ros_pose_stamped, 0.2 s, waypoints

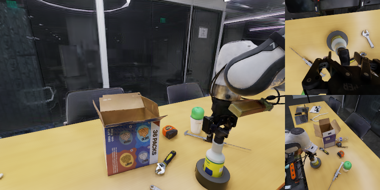R 390 14 201, 0 0 -100, 7 100 0, 75. Camera 84 459 529, 87 -38 -31, -40 -92 -1
pose: {position: {x: 0.3901, y: 0.0140, z: 0.2013}, orientation: {x: 0.035, y: 0.999, z: -0.002, w: 0.000}}
gripper: {position: 0.0749}

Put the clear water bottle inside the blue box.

pose: {position: {x: 0.3900, y: 0.0142, z: 0.2466}, orientation: {x: 0.035, y: 0.999, z: -0.001, w: -0.001}}
gripper: {position: 0.0753}
